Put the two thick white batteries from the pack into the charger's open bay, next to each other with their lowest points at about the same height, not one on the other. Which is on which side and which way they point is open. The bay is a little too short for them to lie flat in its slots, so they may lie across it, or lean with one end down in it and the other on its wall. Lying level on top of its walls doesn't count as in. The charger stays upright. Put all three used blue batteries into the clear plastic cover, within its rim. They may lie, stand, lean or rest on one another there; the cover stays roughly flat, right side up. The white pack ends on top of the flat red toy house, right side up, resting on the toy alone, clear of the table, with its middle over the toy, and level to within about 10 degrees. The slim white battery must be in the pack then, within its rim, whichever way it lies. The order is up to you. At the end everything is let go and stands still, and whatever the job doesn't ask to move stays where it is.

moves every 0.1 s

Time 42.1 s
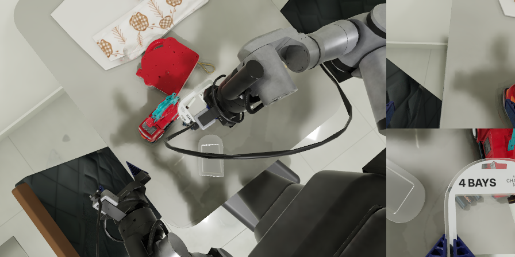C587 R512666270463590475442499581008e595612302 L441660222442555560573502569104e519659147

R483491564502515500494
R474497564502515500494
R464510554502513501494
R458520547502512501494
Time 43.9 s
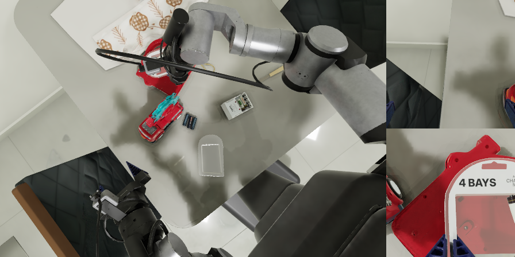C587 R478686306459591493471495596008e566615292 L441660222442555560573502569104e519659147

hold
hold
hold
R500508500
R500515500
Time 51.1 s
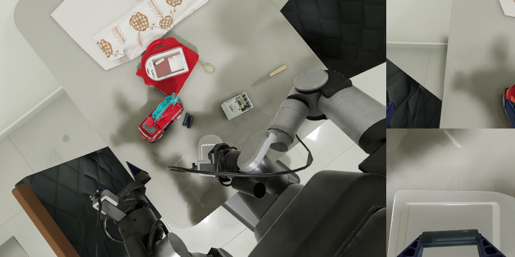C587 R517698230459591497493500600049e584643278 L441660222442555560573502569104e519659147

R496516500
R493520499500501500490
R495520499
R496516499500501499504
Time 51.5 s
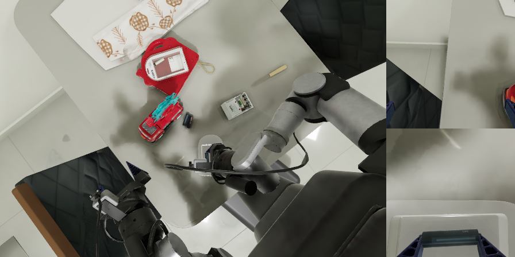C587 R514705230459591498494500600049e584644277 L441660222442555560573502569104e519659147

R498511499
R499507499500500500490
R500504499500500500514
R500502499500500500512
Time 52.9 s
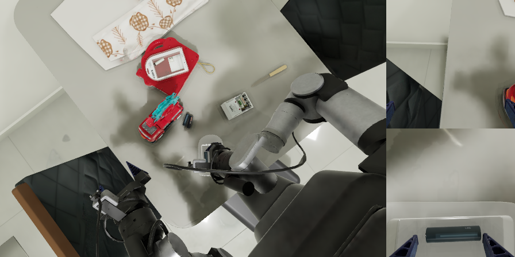C587 R514706229459591499495499600061e583644277 L441660222442555560573502569104e519659147

R498474507500501501500
R497468514500503501500
R489477533500508503500
R484490548500512504500
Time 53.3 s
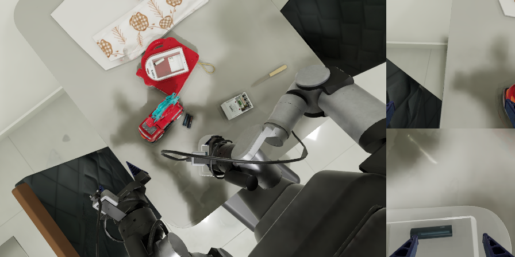C587 R511697239457590501502499600061e583640281 L441660222442555560573502569104e519659147

R484498560500515503500
R483500562500516503500
R482508551501512503500
R482517537500507502500
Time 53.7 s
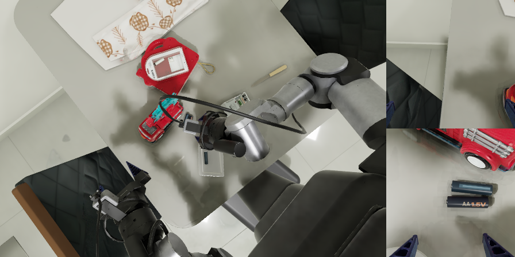C587 R504698260454588509520500598061e588637286 L441660222442555560573502569104e519659147

R487518522500504500500
R492514513
R495506503
R499501501
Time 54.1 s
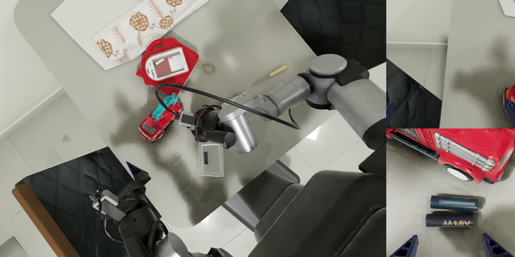C587 R501703265454588511523500597061e588637286 L441660222442555560573502569104e519659147

R499500500
hold
R497504500
R494509501
R493512502
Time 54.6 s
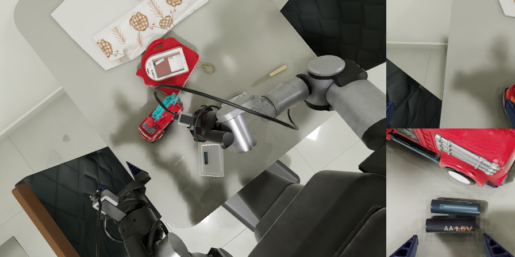C587 R500705265454588511522500597061e587638285 L441660222442555560573502569104e519659147

R493513502500501500500
R495510501
R497507501
R498503501500501500482
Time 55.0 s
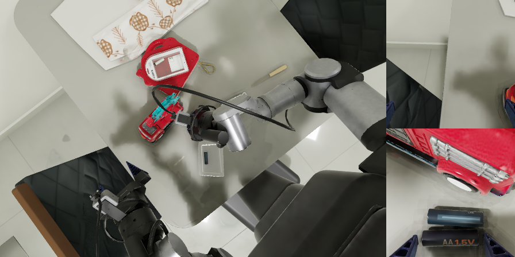C587 R498709265454588511523500597057e586639284 L441660222442555560573502569104e519659147

R499501500500501500482
R500500500500500500490
R500500501500500500493
R500500500500500500493
R500500500500500500493
hold
R501495500
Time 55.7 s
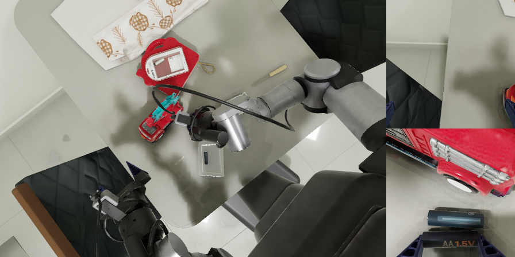C587 R498709265454588511524500597050e585639284 L441660222442555560573502569104e519659147

R501489500
R502476497
R504467494500499500490
R511474481500495500490
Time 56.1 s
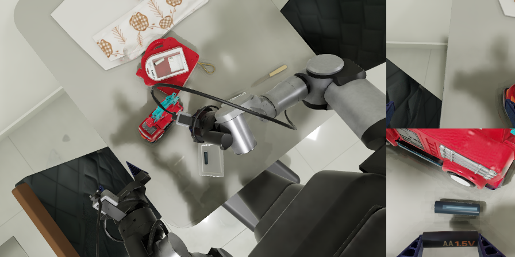C587 R500700263455589511522500597050e585637286 L441660222442555560573502569104e519659147

R518484471500493499504
R528495458500490498500
R532499451499488498490
R534501448499488497490
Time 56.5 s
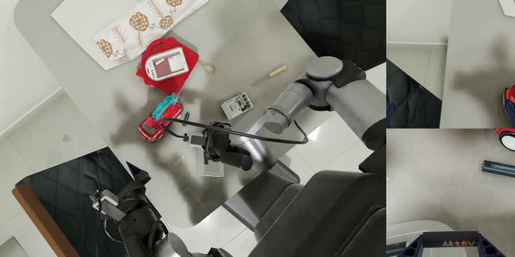C587 R510697249456590505510499599049e587638285 L441660222442555560573502569104e519659147

R532500452499489497504
R526500460499490498500
R522500468499492498490
R515500478500495499490
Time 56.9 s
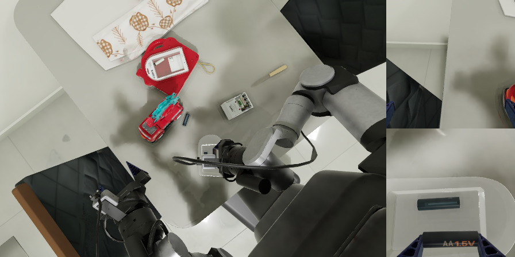C587 R521698232459591499496499600049e587642281 L441660222442555560573502569104e519659147

R506500489500498500504
R502500497
R500499499499500500490
hold
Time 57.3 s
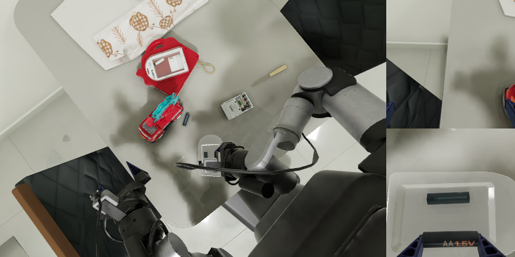C587 R522698231459591498495500600049e586642280 L441660222442555560573502569104e519659147

R500499500500500500504
hold
R500500499500500500490
hold
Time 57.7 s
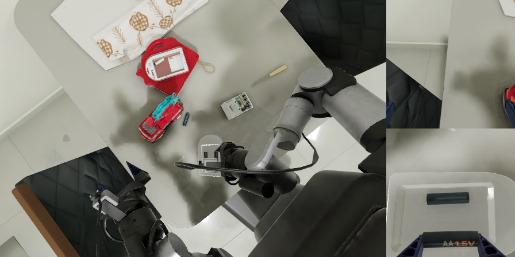C587 R522698231459591498495500600050e586642280 L441660222442555560573502569104e519659147

R500500500500500500504
hold
R500500500500500500490
R499503499500500496490
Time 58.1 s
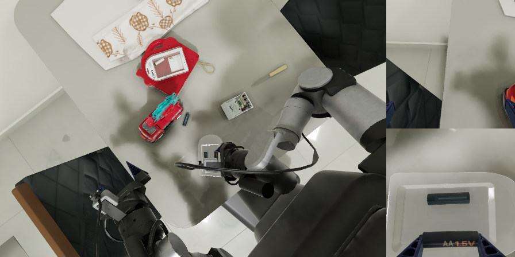C587 R522698230461592498495500600050e585642280 L441660222442555560573502569104e519659147

R497507498500500492504
R492509499501500489500
R491511500501500486490e463489494
R490515501501500490490e471488499
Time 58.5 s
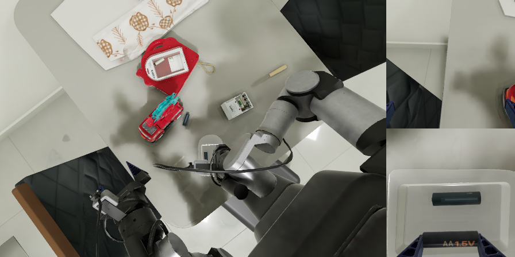C587 R520702229476597498494501600049e576641277 L441660222442555560573502569104e519659147

R490518503502501496504
R497516500
R497510500500500499490
R499505500500500500514e496495504
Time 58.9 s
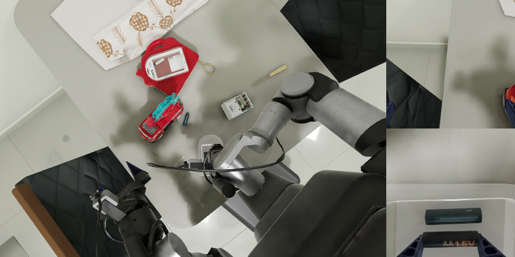C587 R519707229479598499495500600051e573640276 L441660222442555560573502569104e519659147

R500502500500500500512e497495504
R500500502500499500508
hold
hold
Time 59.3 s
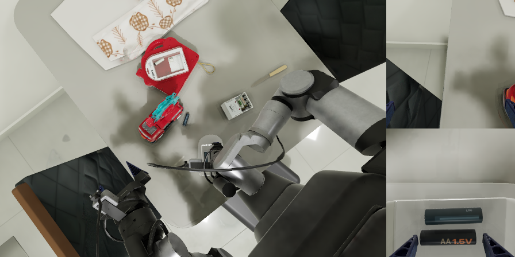C587 R519708229479598499494500600061e572639277 L441660222442555560573502569104e519659147

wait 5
R500494500
R500488500
R498477504501502501500
R496470508501503502500e489481513
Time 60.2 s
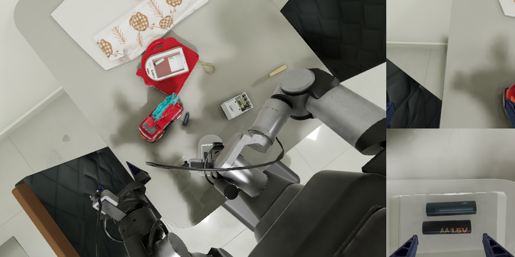C587 R519701230479598499496500600061e571637279 L441660222442555560573502569104e519659147

R487477522501507506500e498479521
R480488536502510509500
R477496547502514511500
R474499552502517512500
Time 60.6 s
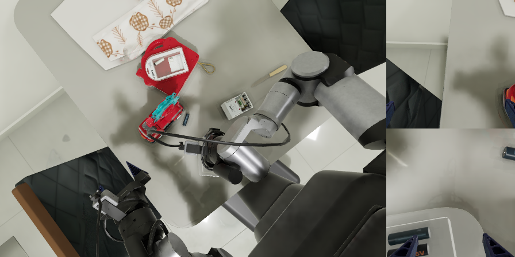C587 R510696246466594506513499599061e575631286 L441660222442555560573502569104e519659147

R475502553502517511500
R475504551501516511500
R478511539501511507500
R482518527501505503500
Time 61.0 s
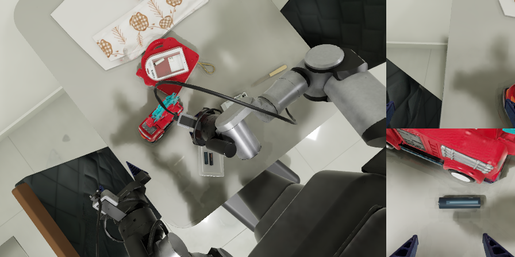C587 R501698262456588514530500595061e581631290 L441660222442555560573502569104e519659147

R488517514
R494513509
R497507503
R500503501
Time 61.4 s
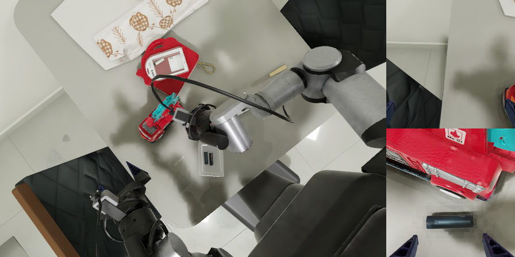C587 R497702267455588515531500595061e581632289 L441660222442555560573502569104e519659147

hold
hold
hold
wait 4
R498505501
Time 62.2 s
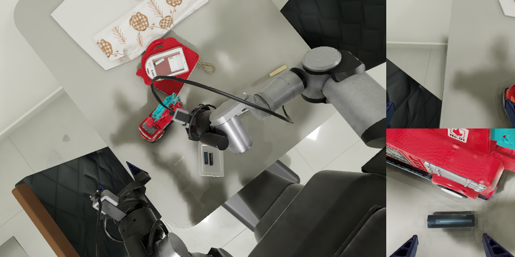C587 R497703266455588515531500595061e580632288 L441660222442555560573502569104e519659147

R495510502
R494513503
R494514503
R496511502
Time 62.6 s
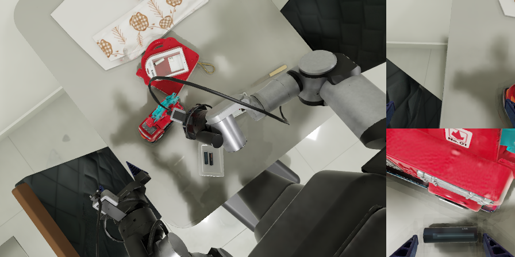C587 R494708267455588515531500595061e579633287 L441660222442555560573502569104e519659147

R498507501
R499504501500500500482
R500502500500500500482
R501501500500500500490
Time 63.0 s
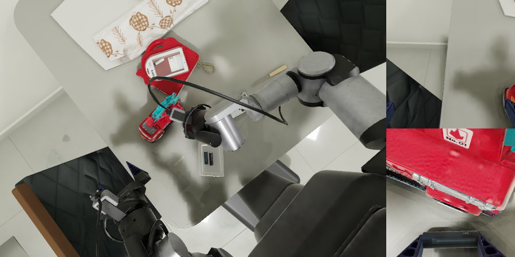C587 R494709268455588515532500595050e579633286 L441660222442555560573502569104e519659147

R501500500500500500493
R501500499500500500493
R501501499499500499493
R500500500
hold
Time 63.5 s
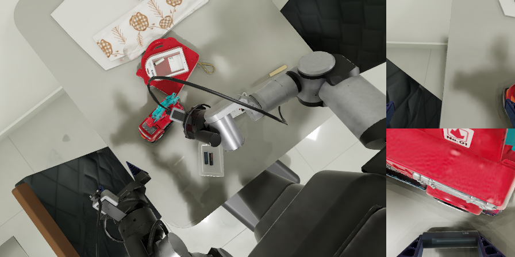C587 R494709268455588515531500595050e579633287 L441660222442555560573502569104e519659147

R501494500
R501487500
R502474496500499500490
R505465492500497500490
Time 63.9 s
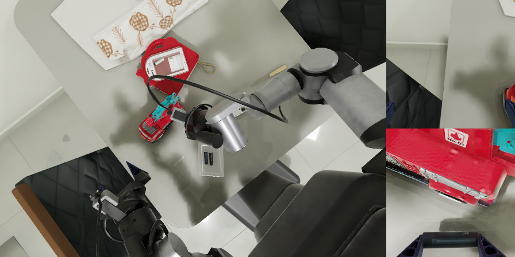C587 R496703266457589515531499595050e579631288 L441660222442555560573502569104e519659147

R515473478499493496504
R524485467499491493500
R532494456499488491490
R536497450498486489490
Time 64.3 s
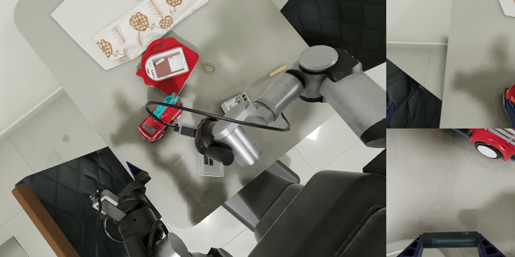C587 R508698252466594508518498598050e577630288 L441660222442555560573502569104e519659147

R537497449498485489504
R535497452498486490500
R530498460498488491490
R524498468499490493490
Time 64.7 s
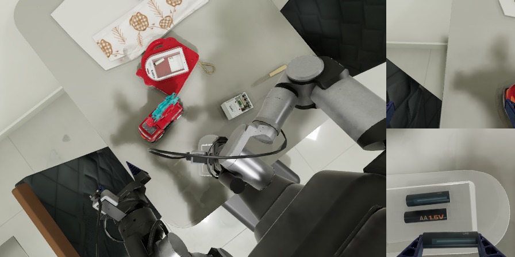C587 R522697235479598501500499600050e571632284 L441660222442555560573502569104e519659147

R516498479500494496504
R510498486499496497500e486488502
R504499494499498499490e489486505
hold
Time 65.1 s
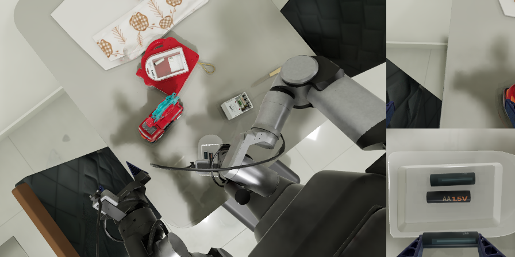C587 R525697230483599499495500600050e568630283 L441660222442555560573502569104e519659147

R500499500501499500504
hold
R499499500500500500490
hold
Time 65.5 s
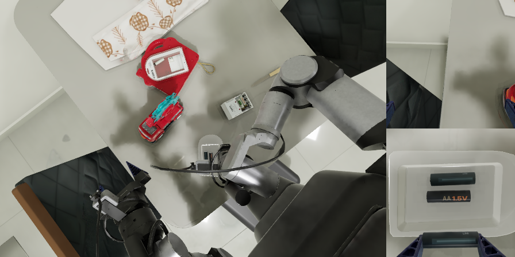C587 R525697230483598499495500600050e567629283 L441660222442555560573502569104e519659147

R499500500500500500504
hold
R499499500500500500490
R499504500
